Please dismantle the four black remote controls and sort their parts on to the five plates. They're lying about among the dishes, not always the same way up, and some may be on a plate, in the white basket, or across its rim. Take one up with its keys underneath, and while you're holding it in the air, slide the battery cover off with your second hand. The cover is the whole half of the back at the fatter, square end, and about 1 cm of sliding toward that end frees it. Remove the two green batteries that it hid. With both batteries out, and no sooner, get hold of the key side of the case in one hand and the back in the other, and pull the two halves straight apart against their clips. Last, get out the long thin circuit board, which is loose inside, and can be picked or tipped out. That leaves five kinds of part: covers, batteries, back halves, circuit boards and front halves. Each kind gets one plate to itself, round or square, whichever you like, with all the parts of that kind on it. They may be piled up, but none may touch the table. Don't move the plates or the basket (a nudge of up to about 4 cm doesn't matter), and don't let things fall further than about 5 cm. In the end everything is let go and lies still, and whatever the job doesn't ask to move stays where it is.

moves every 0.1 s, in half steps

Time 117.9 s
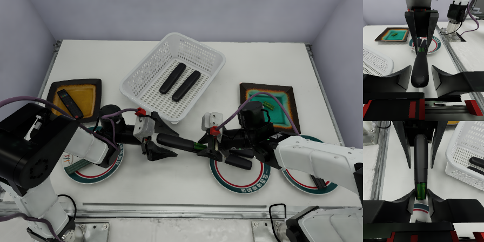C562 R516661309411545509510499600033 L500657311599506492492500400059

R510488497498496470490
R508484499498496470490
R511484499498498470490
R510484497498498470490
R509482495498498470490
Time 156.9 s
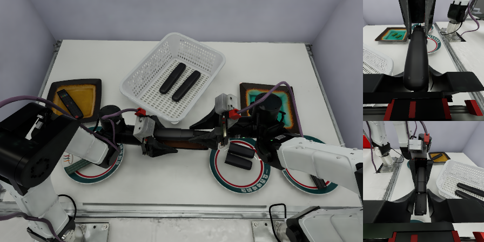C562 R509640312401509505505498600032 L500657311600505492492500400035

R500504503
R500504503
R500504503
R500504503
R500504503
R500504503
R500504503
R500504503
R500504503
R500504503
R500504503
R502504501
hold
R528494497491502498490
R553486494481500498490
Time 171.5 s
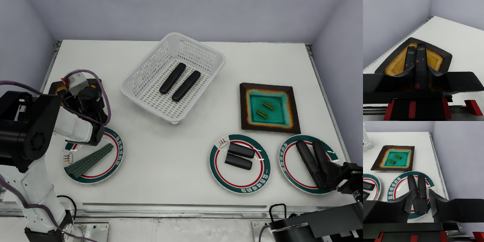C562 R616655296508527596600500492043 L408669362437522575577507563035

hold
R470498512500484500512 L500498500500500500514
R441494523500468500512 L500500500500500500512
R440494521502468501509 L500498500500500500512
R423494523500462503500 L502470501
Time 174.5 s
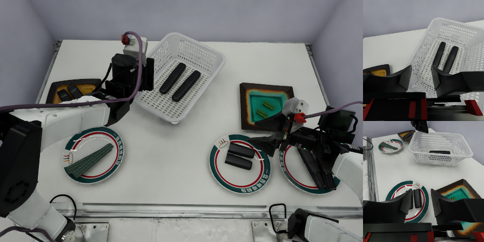C562 R554646318413524543545500590054 L470645372513537592598506484057

R444502519498472496500 L612524517492546497500
R444500519498472496500 L613524515494546495500
R442500518498470496500 L614530514494546495500
R458506505495478496500 L588520508495536496500
R457508499494478498500 L585522508497536495500
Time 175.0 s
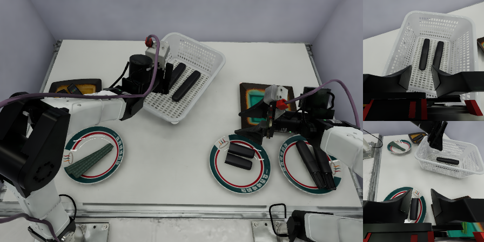C562 R544644323407524528528497596054 L485653374532541585593504463057

R454508497494476498500 L585522508498536496500
R447506499493472499500 L590526512498536496500
R451504497493474499500 L588528508498534496500
R458504492493476499500 L575524505499530494500
R461504487492478501500 L561516507502524494500
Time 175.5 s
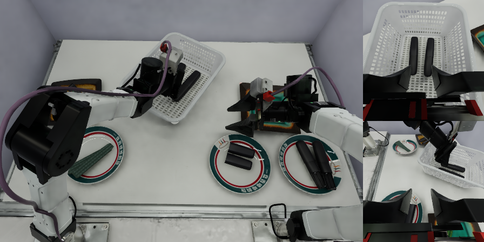C562 R537644327404525515514496599054 L496661375544545578586502450057

R466504486492480501500 L549510508503520492500
R470506484492482501500 L547504509505518494500
R474506482490484500500 L544498509506516492500
R475506483492486501500 L543492511506514492500
R476506481492486501500 L541492509506514492500
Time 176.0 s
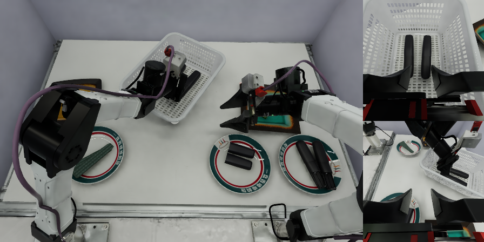C562 R532643328404526507506495600054 L499666375548546575584501446057

R476506481489488501500 L541494509505514494500
R478504483490488500500 L539496508505514494500
R482504484492490501500 L538492507505512494500
R488506480492492501500 L533488506505512494500
R492508478489494501500 L531482506507510495500
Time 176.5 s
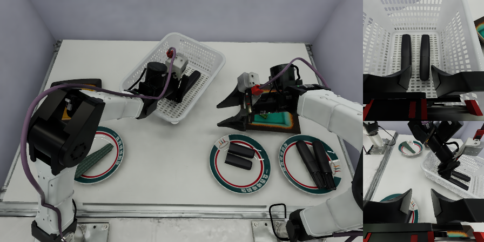C562 R530643329403526503502495600054 L500668375550546574583500444057

R492508478489494501500 L529480508507510495500
R492506481489496501500 L529480508507510495500
R492504481492496501500 L529482508505508494500
R492504484492496501500 L525484504505508494500
R494504488494498501500 L517492501502506497500
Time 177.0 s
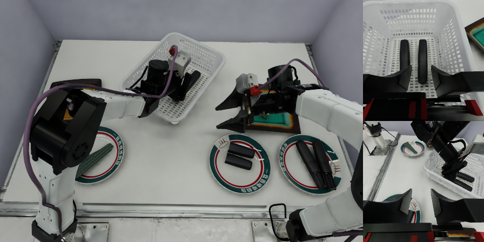C562 R529644327403526500500498600054 L503666376553543573581500441057

R498504493 L507500498
R500502497
hold
hold
hold
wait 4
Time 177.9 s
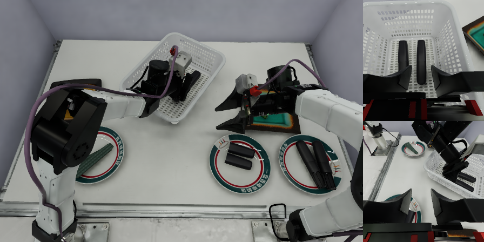C562 R529644326403525500500498600054 L504666376554543572580500440057

hold
hold
hold
hold
hold
L499506504493498505500
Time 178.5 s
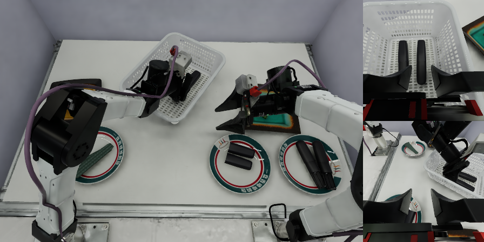C562 R529644326403525500500499600054 L504666376554543572580500440057

L502510507487500510500
L503516510480500512500
L502526504475500516500
L497542495471500521500
L495554491470500522500
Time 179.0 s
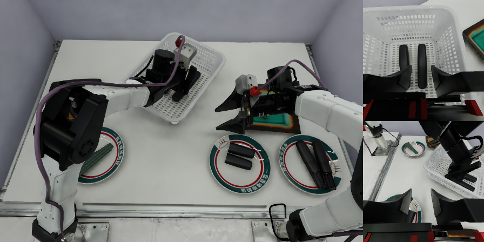C562 R529644326403525500500499600054 L507664380552550569580500440057

L491564485472500519500
L491566483478500515500
L489566481483498512494
L491558485488498509494
L495538491493498505489
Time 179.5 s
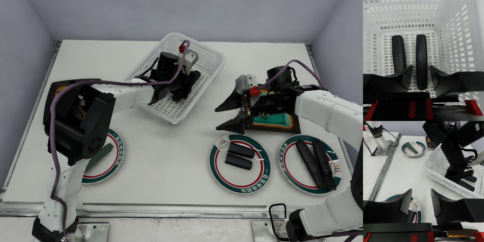C562 R529644326403525500500499600054 L506674379549559564580499440051

L495522493498498503493
L497510495
L498508496
L497508495
L497508495
L497508495
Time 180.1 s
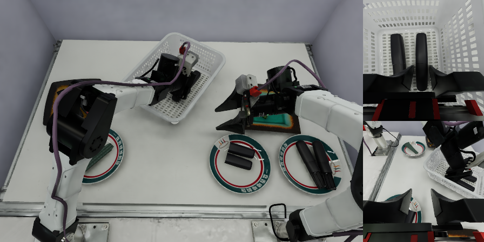C562 R529644326403525500500499600054 L506675379548560564580499440045

L497510495
L498510493496500502460
L496510492496500502460
L497508495497500500465
L497508495497500500465
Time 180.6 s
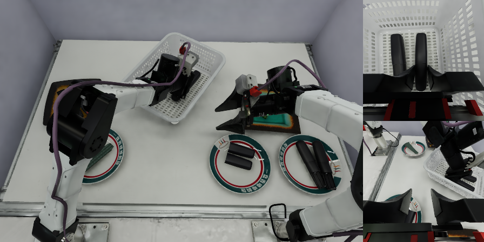C562 R529644326403525500500499600054 L506675379548559564580500440035

L497508495496500502465
L496480492
L495450491
L489426476496506502490
L481402460497510500490
L479388455500514500490
L483372454507518495490
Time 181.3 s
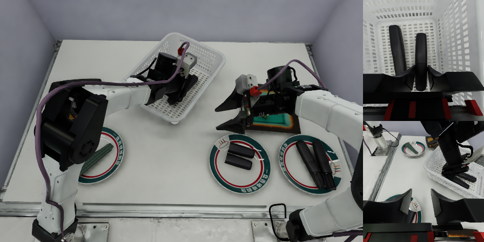C562 R529644326403525500500499600054 L503671372547566559578499438035

L489362459512520491490
L489366453512524491490
L489372446510526490490
L489378440510528490490
L487384436509530492490
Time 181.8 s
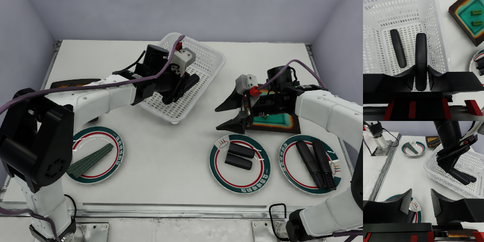C562 R529644326403525500500499600054 L500655360555564553570499428035

L486390433509532492490
L488394432509534492490
L487400426509534492490
L488408419507538491490
L490414413507542491490
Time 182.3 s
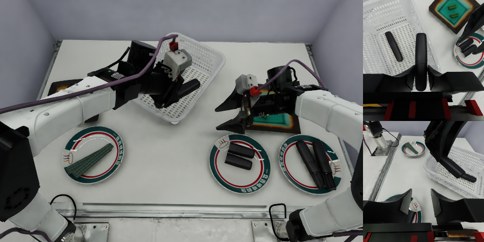C562 R529644326403525500500499600054 L497643347565563543556499417035

L490424416507540491490
L497438411506544492490
L500452403506548492490
L503462418505544491490
L504478417505546491490
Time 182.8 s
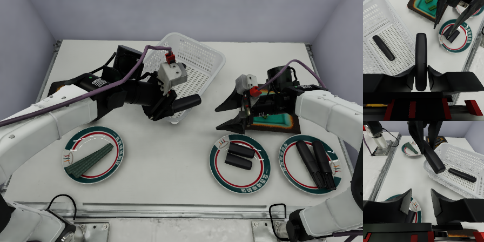C562 R529644326403525500500499600054 L495639332573563527537498407035

L508490415506550489490
L510490429506542489490
R490498490502500501508 L514502430507544488490
R482494481504502501508 L521510435508544486490
R477490477506504502506 L523514439508544486490
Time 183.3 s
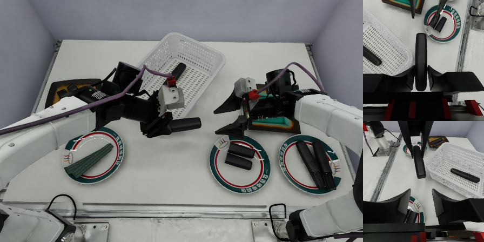C562 R528644323403525499499500600061 L495647319576564510516496401035

R475482483510506500500 L528522445510542485490
R476482491513508500500 L533526458511540483490
R473486492513510500500 L535542462509540482490
R462484480514514501500 L531528474505532484490
R451480472517516501500 L526506487505522484490
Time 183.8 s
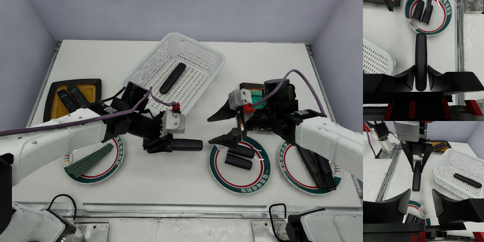C562 R522642314403524500499495600062 L497658311577563496498496400035

R460478486516516502500 L522478497507516485490
R462486496513518500500 L523468500506512482490
R468502505507522498500 L520470498504510485490
R475514506502520497500 L518472496503510487490
R483522512498516496500 L515474497501508488490
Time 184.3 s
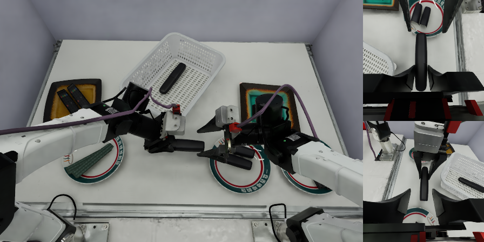C562 R514643306403525503501492600062 L498658311579560494494499400035

R495522529498516496500 L514478498502506491490
R499530530495514493500 L510480500502502494490
R500532526494512495500 L506482505
R503532522494510495500 L505486507
R503528522495510496500 L504486508
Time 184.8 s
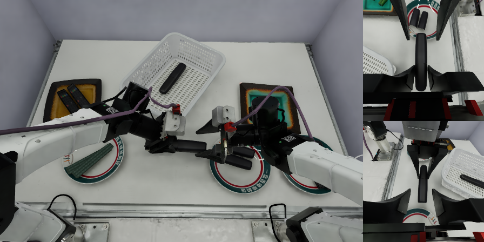C562 R514646307404526506504495600062 L499656310581558492491499400035

R503528522497508495500 L502488507
R501530521495508493500 L500492503
R501530521495508493500 L499496502
R501530521495508493500
R501524521497508495500
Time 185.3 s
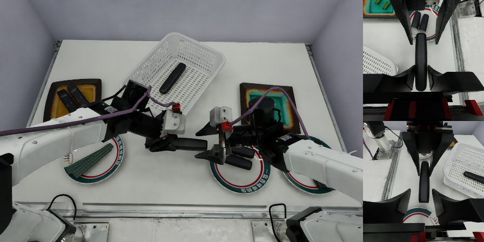C562 R514649307404529505505499600062 L500655311582557493491500400035

R501518521498508496500 L499504502
R501512521500508497500 L499504502
R501510521501508498500 L499504502
R501510521501508498500 L499504502
R501510521501506498500 L499504502
R502508517501506498500 L499504502
